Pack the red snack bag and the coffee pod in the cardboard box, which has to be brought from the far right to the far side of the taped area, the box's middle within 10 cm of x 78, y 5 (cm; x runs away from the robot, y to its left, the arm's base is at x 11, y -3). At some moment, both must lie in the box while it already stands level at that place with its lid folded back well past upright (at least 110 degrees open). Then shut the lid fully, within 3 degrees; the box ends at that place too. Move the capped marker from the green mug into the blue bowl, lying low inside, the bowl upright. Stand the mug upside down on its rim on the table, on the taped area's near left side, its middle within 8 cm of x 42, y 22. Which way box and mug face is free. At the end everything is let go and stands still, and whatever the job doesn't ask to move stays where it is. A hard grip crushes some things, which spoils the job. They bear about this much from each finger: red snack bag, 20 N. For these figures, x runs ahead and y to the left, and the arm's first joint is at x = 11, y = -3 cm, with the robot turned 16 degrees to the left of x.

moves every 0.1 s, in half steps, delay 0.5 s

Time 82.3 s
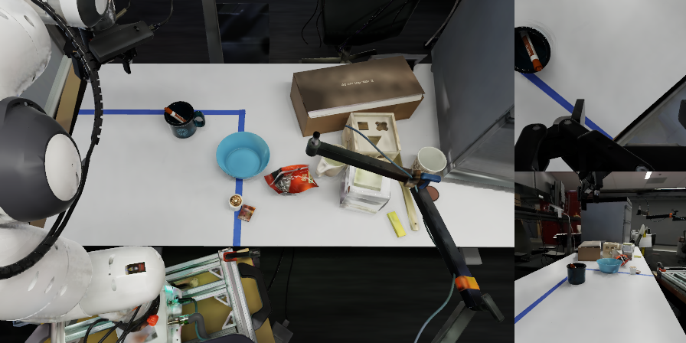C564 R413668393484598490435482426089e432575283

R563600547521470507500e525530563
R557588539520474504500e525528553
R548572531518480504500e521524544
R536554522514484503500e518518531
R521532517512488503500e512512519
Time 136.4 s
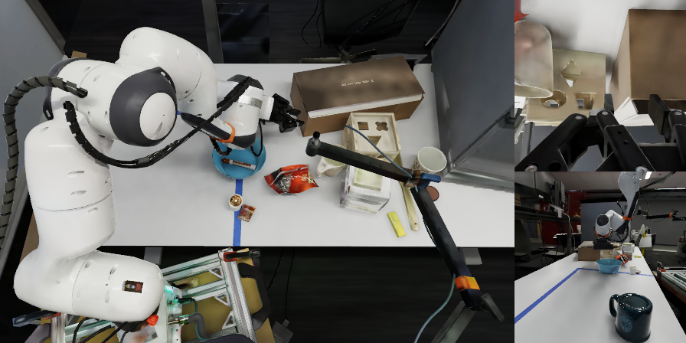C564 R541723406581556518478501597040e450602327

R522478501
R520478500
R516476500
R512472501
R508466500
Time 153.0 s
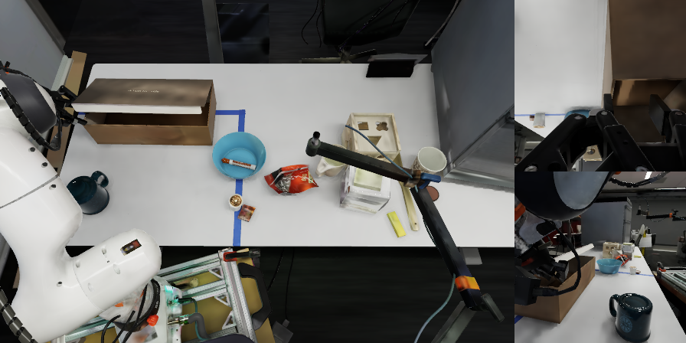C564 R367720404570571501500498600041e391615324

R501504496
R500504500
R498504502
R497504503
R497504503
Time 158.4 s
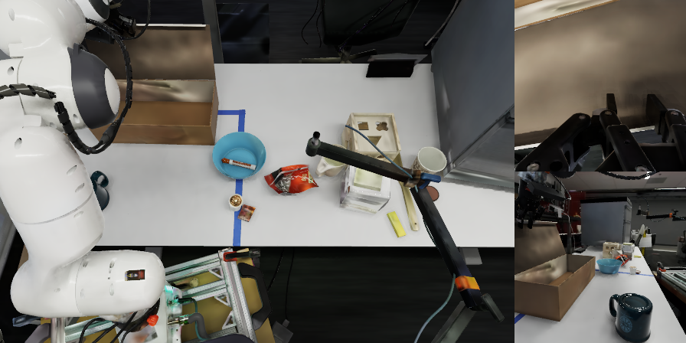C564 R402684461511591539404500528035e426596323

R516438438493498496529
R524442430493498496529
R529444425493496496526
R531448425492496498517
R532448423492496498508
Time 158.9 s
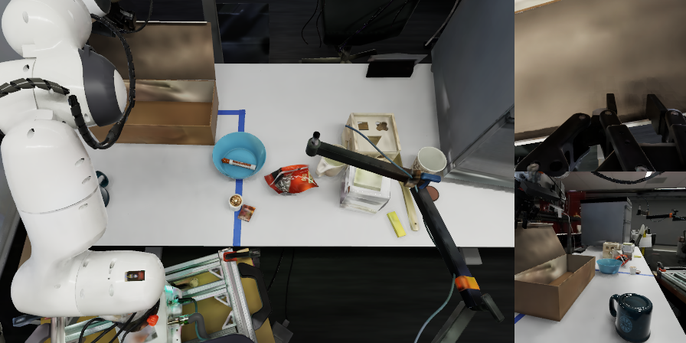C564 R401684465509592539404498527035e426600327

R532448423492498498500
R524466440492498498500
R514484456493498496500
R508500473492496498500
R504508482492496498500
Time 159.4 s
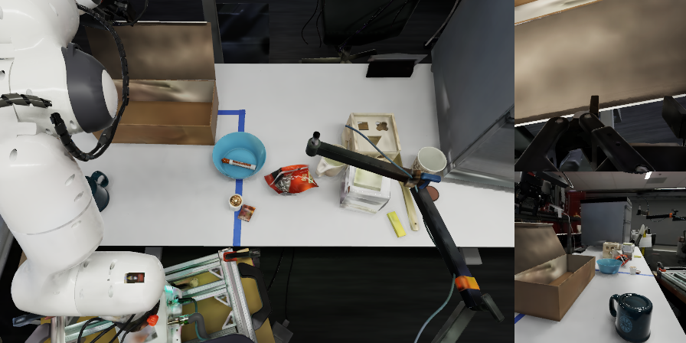C564 R404670456509592539404498527064e428591317

R505510489494496499500
R504506491494498499500
R503502495
hold
hold
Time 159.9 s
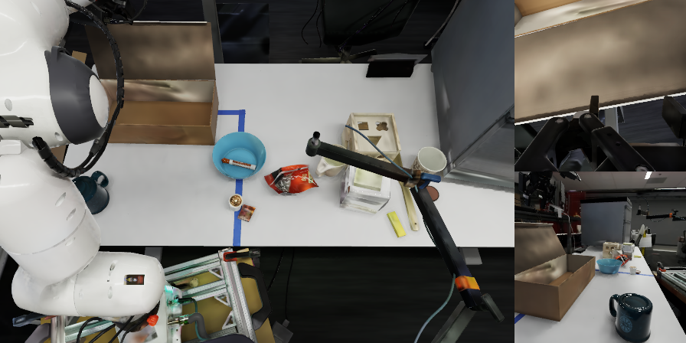C564 R407664449510592538404499527064e429585309

R500496502
R499496504
R499498504
R499498504
R499498504
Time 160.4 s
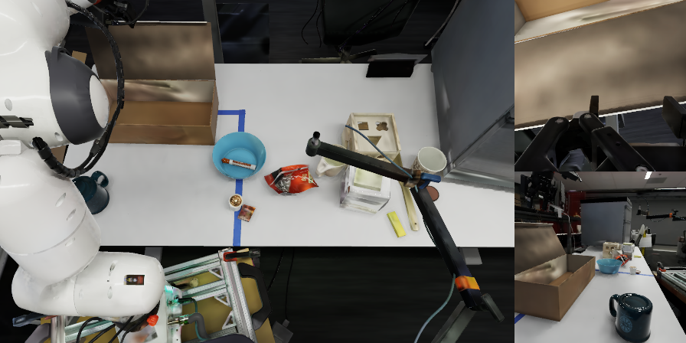C564 R408665447510593536403500526064e429585309

R499500504
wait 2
R499502504
R508508500e502500500
R537520490496502499500e507496495
R580540471492504498500e516490485
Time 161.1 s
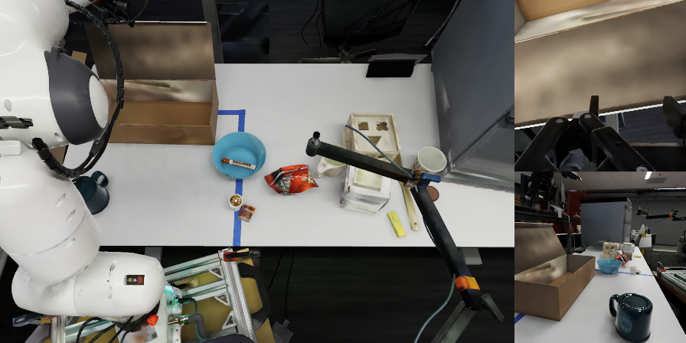C564 R408664447510593536403500526064e429585309

R629566445488506497500e525484473
R674586412484508496500e530474456
R706598376482512496500e535466436
R723604339482514498500e535460418
R655572369490510500500e521466427
R650574341491512502500e515464417
R647582310488516506500e510462408
R609562342493512505500e505470421
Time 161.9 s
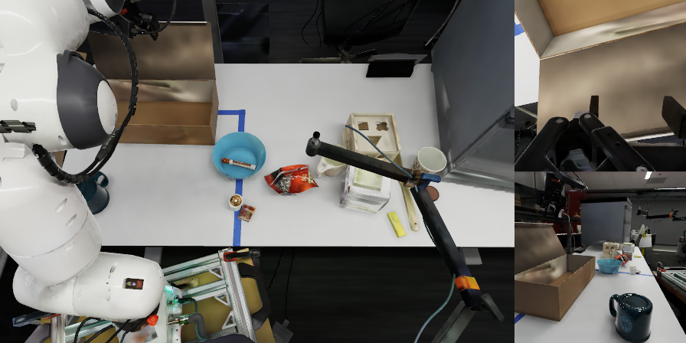C564 R423672443512595529404503529064e433585308

R622570312492516506500e503470415
R616578286492518508500e498470407
R612590248490522510500e494470398
R576564306496516507500e490476416
R552558305498518508500e484478414
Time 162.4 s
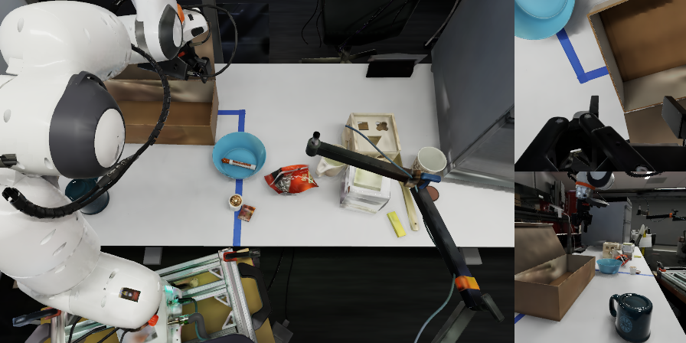C564 R462692415513598514408507538064e439580298

R528554310500518508500e478480415
R518556299500518510500e476482415
R510552312500518508500e473486418
R498540344503514507500e473488428
R489522395505510503500e476492443
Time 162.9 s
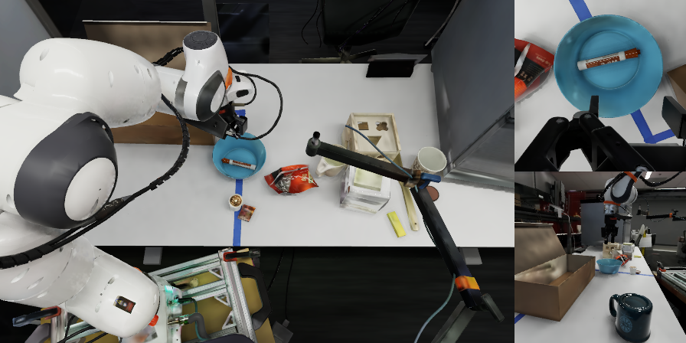C564 R484707381508600503412506548064e442576288

R488506442506506501500e479494456
R492498474507504497500
R494494488507502497500
R497496493507502497500
R497496493507502497500
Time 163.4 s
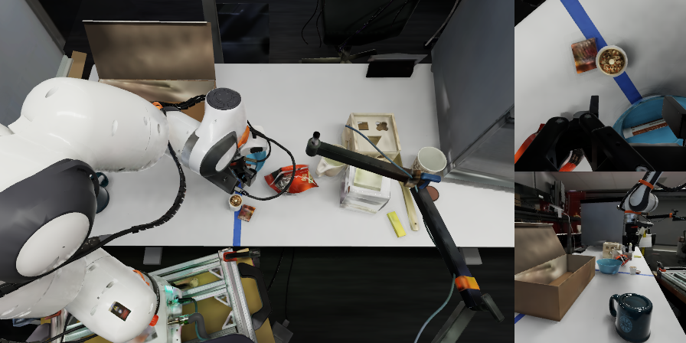C564 R489719346500600497418502558064e440574277

R497498493507500497500
R497496493
R497496495
R496496499
hold
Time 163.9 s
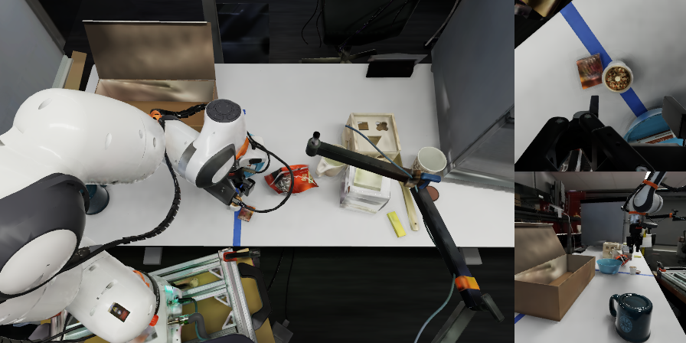C564 R488720342499600497419500559064e439574274

hold
hold
hold
R502504500
R502504500
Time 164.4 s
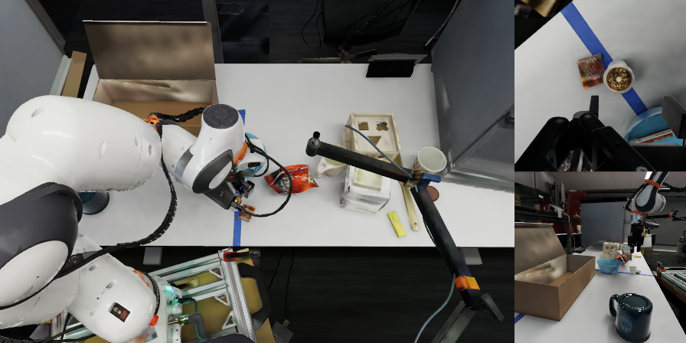C564 R488719341500600500420500559064e438573272

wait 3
R504530501
R503556503
R503580503
R504596501
R503602503
R505602503
R505596505
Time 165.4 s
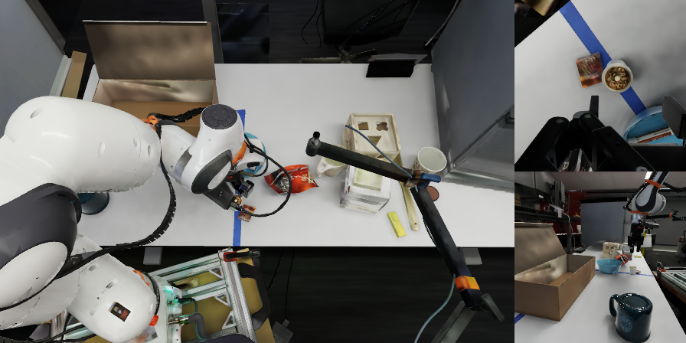C564 R488719341500600501419500559064e438573272

R506590510
R506578512
R505568515
R502552517
R503540515
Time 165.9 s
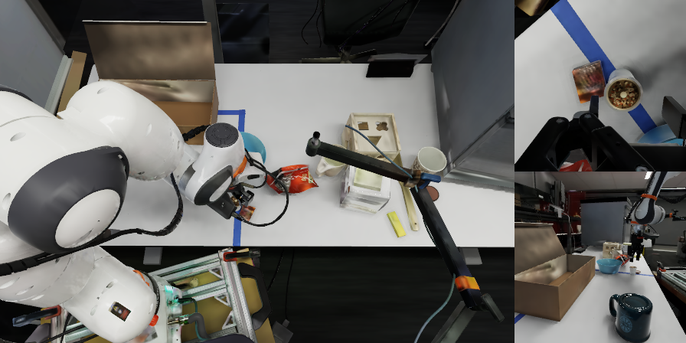C564 R487735340500600501420499559064e447577287

R503526515
R503514513
R501508513500500500460
R501506513500500500460
R500506510500500500460
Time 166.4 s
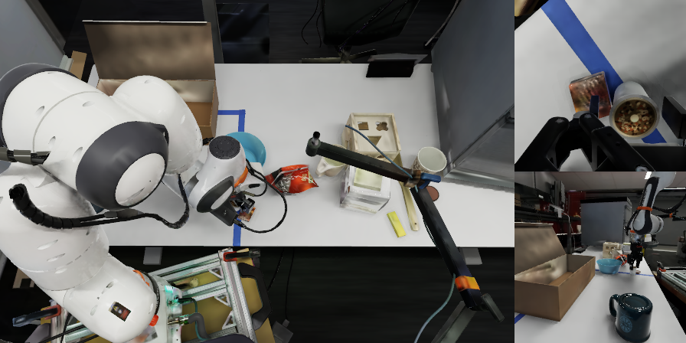C564 R488746340500600500420500559064e454583298

R500506510500500502460
R500506510500500502460
R498506508500500502460
R500506502500502502460
R498506498500502502460
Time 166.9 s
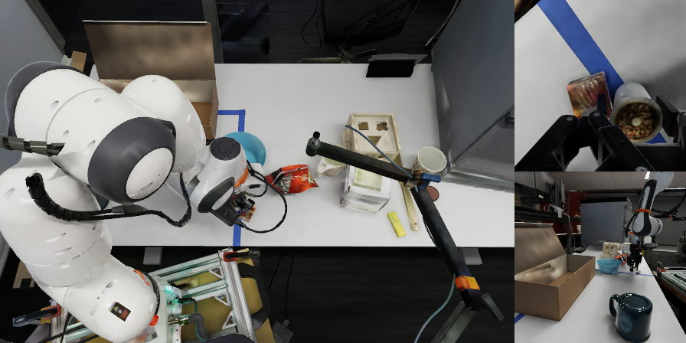C564 R488749340501600500419500559047e456584301

R498504498
R498504498
R498504498
R498504498
R498480498
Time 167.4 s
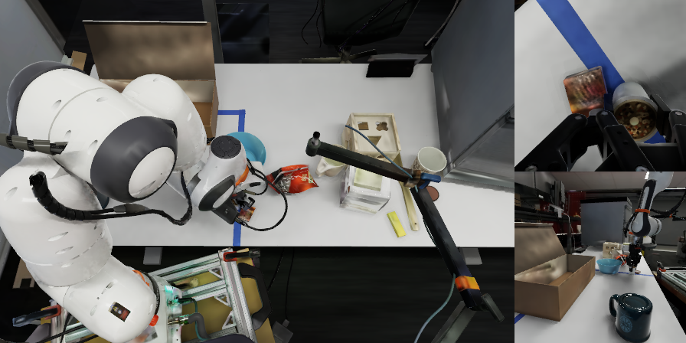C564 R488749342501600501419500559040e456585301

R498454498
R497430497
R497408495
R497390495
R495382493
R492382488
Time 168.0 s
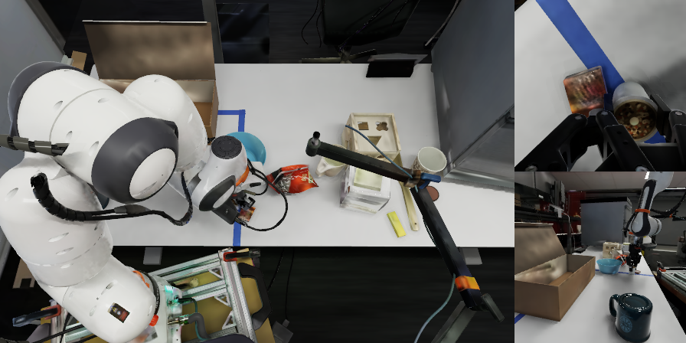C564 R488748342500600501419500559040e456584300

R489384483
R486412480
R484440478
R485466476
R485480476
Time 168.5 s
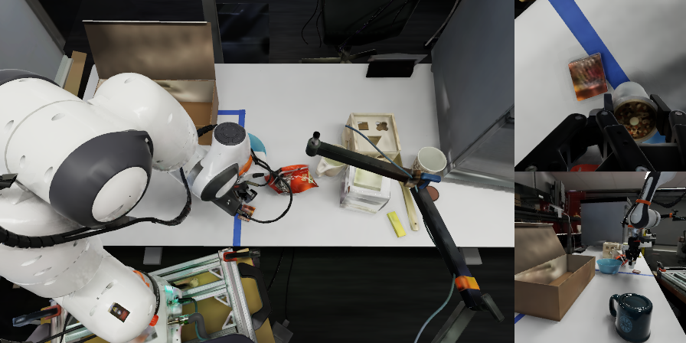C564 R490737344499600500419499559040e450579292

R488484479
R491484486
R494484492
R497486497
R500492500
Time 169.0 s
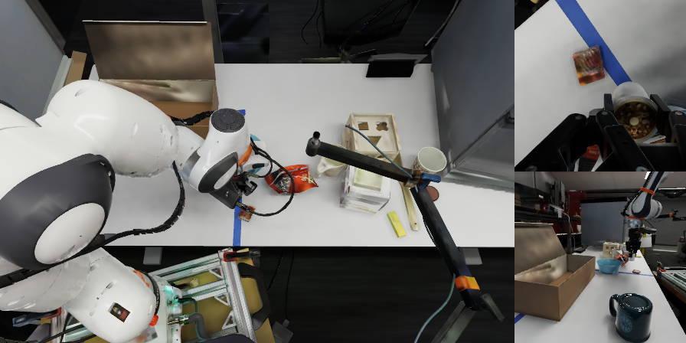C564 R490726344499600501419499559040e443575281

hold
hold
R502504502
R502506502
R502506502
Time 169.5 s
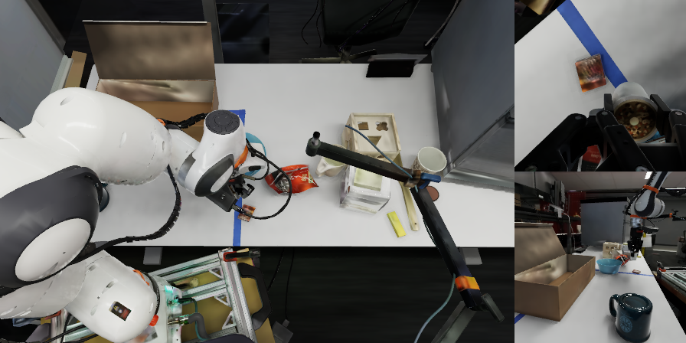C564 R488724341500600500420500560040e441574277

R502506502
R502506502
R502506502
R502504502
R502504502
R503502505
R503500505
R505500505
R503500505
R503500505
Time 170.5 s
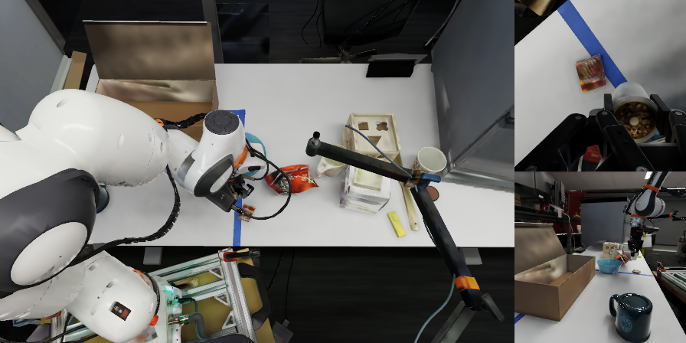C564 R488724341500600500420500560040e441574277

R488494528500494500490
R474488554500490500490
R462484569500488500490
R454482578498486500490
R451482579498486502490
R454482576498488502490
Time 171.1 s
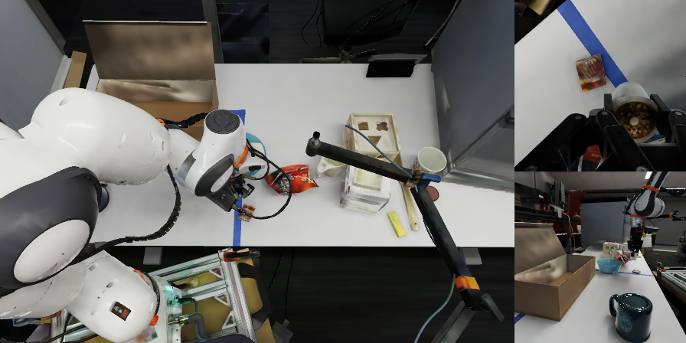C564 R488724341500600500420500560040e441574277

R456482576498488502490
R456482578497488503490
R456482576497488503490
R456482578497488503490
R453484580497488503490
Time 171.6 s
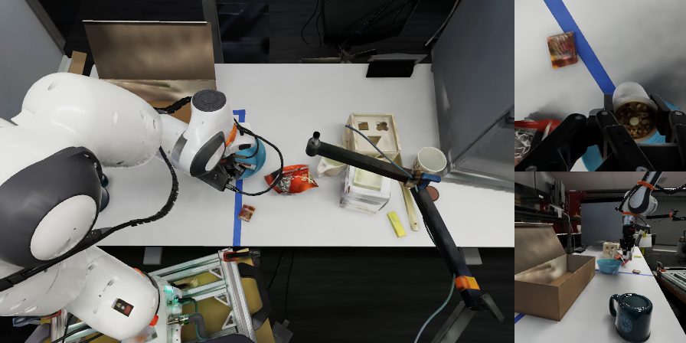C564 R481721355501600501414500552040e440575281

R456484578497488503490
R455484580498488502490
R455482580496488501490
R456484578496488501490
R458482579496488501490
